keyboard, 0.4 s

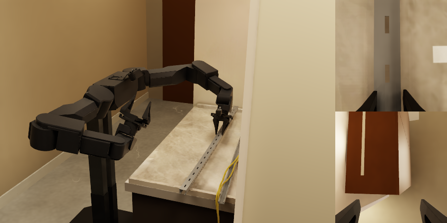R -100 465 1387, 39 -81 43, -91 -26 32, 64. L 255 743 1727, -17 89 -43, -94 -1 35, 26. Base. Camera 805, 0 34 94, 100 0 0

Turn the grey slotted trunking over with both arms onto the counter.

L> a2 f16 x26
